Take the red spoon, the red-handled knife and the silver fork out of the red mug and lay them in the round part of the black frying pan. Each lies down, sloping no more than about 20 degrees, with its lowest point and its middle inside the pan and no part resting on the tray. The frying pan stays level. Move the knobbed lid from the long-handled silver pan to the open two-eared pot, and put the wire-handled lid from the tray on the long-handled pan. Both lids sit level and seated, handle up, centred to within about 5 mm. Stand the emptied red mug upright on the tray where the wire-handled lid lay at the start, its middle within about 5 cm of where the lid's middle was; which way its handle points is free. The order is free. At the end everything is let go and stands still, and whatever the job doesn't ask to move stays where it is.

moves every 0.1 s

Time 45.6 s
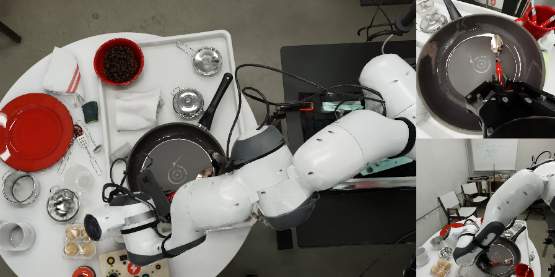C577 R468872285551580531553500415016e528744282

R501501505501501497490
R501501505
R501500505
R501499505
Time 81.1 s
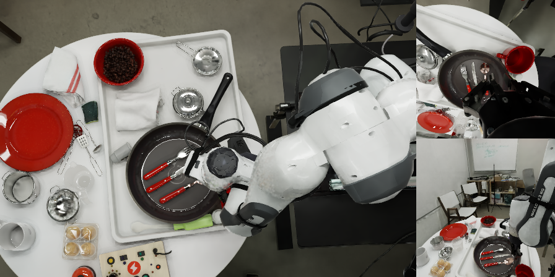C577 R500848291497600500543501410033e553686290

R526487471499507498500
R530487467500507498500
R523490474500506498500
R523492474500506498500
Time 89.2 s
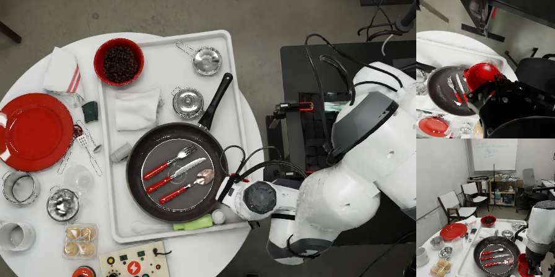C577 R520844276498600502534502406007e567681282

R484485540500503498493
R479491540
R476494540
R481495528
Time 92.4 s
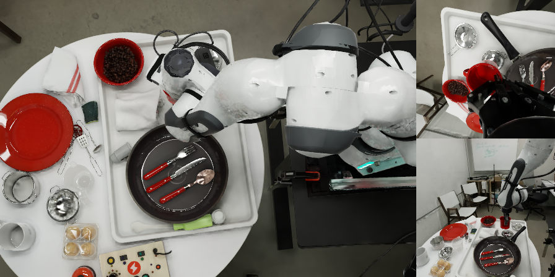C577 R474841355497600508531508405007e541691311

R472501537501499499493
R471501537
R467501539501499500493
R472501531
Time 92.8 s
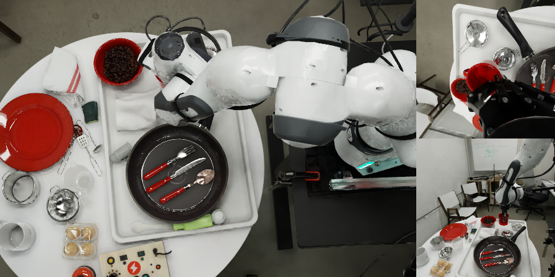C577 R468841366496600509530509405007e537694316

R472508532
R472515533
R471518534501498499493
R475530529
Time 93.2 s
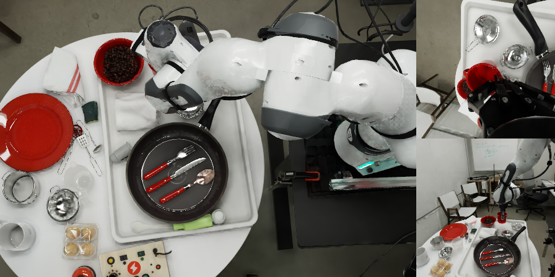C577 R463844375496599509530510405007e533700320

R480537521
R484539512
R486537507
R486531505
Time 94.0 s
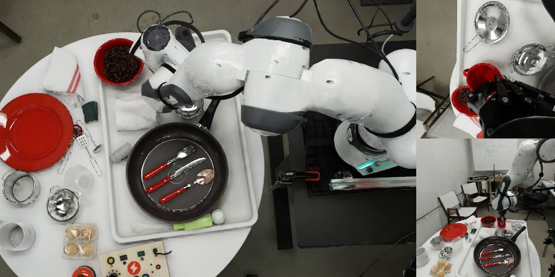C577 R461860378499600509532509406007e526712325

R488510505
R488509504
R489509504
R489510504
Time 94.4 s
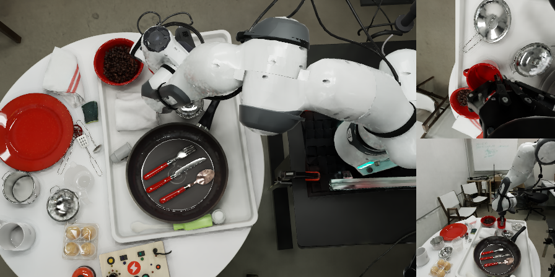C577 R461862378499600509532509406007e525714325

R489509505
R489508505
R489506505
R489504504
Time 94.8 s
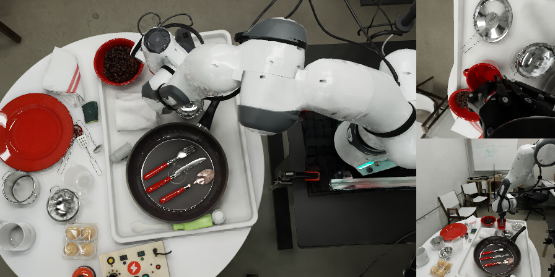C577 R461864379499600509532509406007e525716326

R489502504
R489501504
R491501503
R494501502
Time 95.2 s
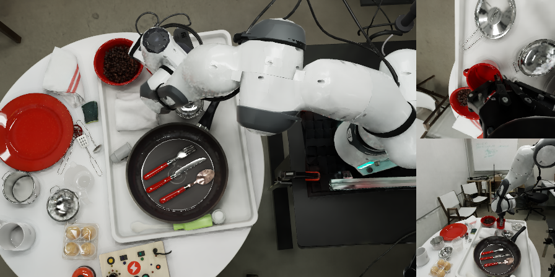C577 R459864379497600509532510406007e524717326

R497501502
hold
hold
hold
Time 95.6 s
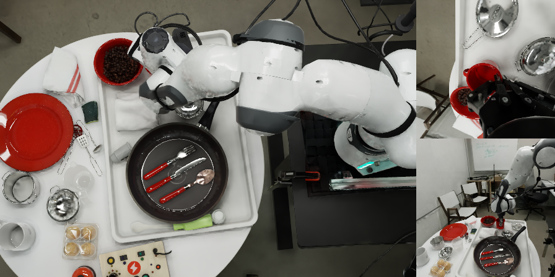C577 R458864380496599510532510406007e524717326

hold
R501499500500500499522
R501499499500500499522
R501499499500500499520
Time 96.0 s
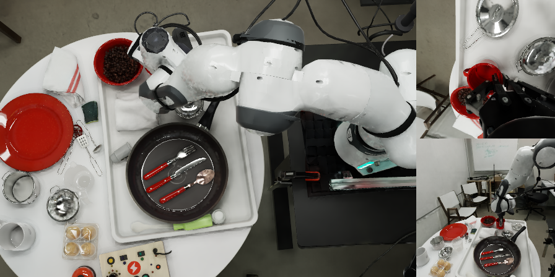C577 R458864380496599510532510406018e524717326

R502500499500500499510
R502500499
R502500499
R502500499
R502500499
R502500499
R502500499
R502500498
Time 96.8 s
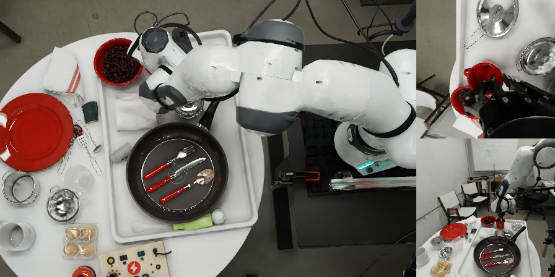C577 R458864380496599510532510406029e524717325

R503487498
R504474499
R507457497
R512442493
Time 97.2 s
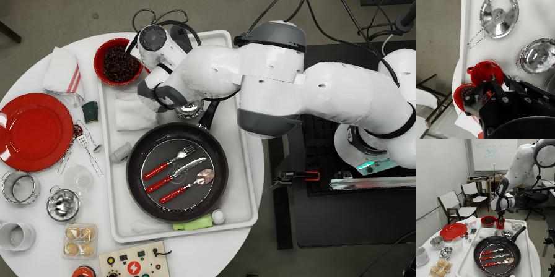C577 R457859381497599511533512406029e525714324

R524432486
R535428481
R539438479
R538449479
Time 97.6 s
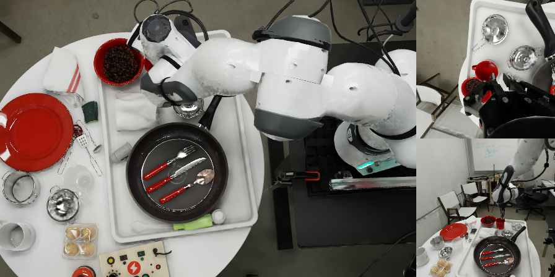C577 R462842379497599511533512406029e532701320

R530467482
R521481487
R514490492
R509494496
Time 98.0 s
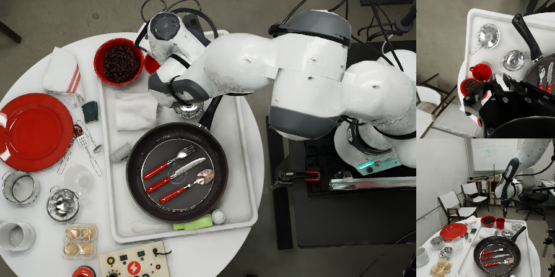C577 R467837376497599510533510406029e537694318

R506495498
R504495498
R503494498
R502495498
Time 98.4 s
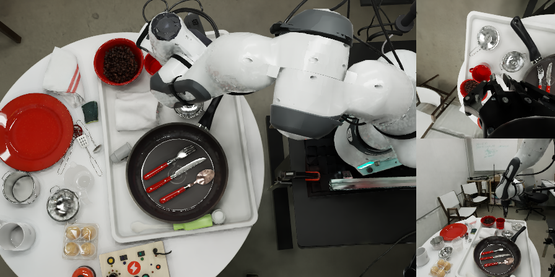C577 R468836376498599510532510406029e538693318

R501496498
R500498499
hold
R499502500
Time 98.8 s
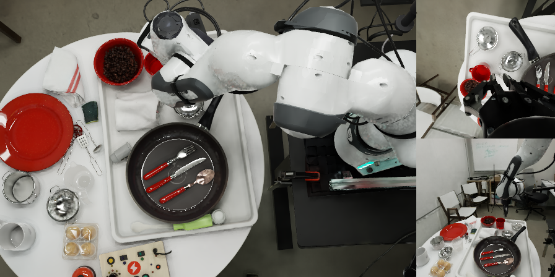C577 R469835375497600509532510406029e539692319

R498502501
R498502501
R498502501
R498502501
R498502501
R498502502
R498502502
R499502502
R499502502
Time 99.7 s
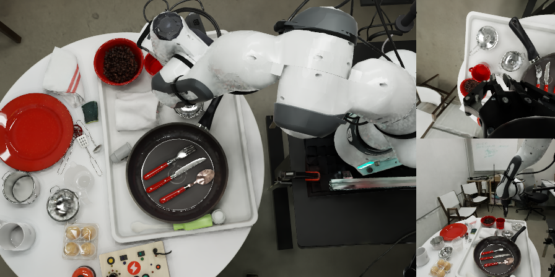C577 R469835375497600509532510406029e539692319

R499502502
R499502502
R499501501
hold
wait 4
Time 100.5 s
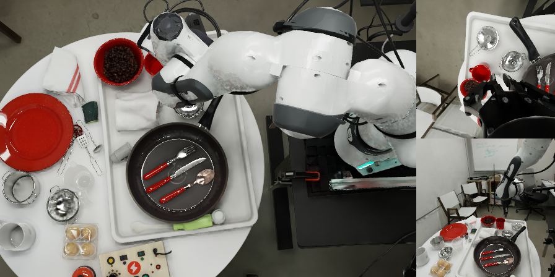C577 R469835375497599510532510406029e539692319

hold
hold
hold
hold
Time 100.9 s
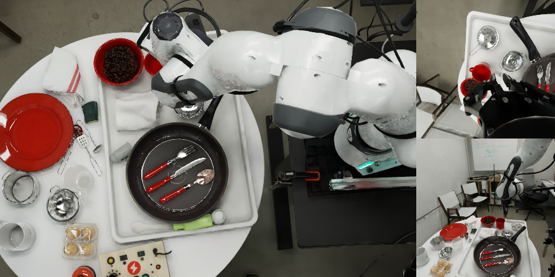C577 R468835375497599510532510406029e539692319

done
